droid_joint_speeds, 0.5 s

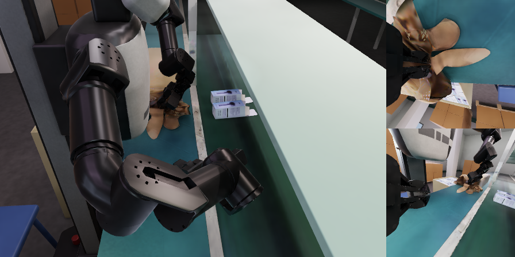R joints -55 -72 78 -117 -92 58 38, 175 -121 170, -42 78 -47, 39 -31 -87, 3. L joints -101 71 -155 -136 -12 56 -79, 103 423 71, -52 38 -76, -79 13 60, 2. Camera 181 -809 818, 6 81 -58, 100 -7 0

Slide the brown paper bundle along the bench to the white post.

[0.00, 0.00, 0.00, 0.00, 0.00, 0.00, 0.00, 0.96, 0.03, 0.01, -0.01, 0.00, -0.01, 0.01, 0.03, 0.96]
